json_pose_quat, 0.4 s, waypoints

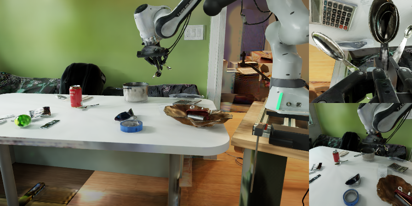R 603 48 225, 4 -57 -82, 98 20 -9, 14. Camera -30 1141 352, 51 -83 -25, -85 -52 0
{"arm": {"position": [0.603, 0.048, 0.225], "rotation": [0.202, 0.592, 0.748, -0.220], "gripper": 0.014}}

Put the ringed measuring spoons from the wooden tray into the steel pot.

{"arm": {"position": [0.688, 0.028, 0.225], "rotation": [0.229, 0.527, 0.786, -0.228], "gripper": 0.000}}
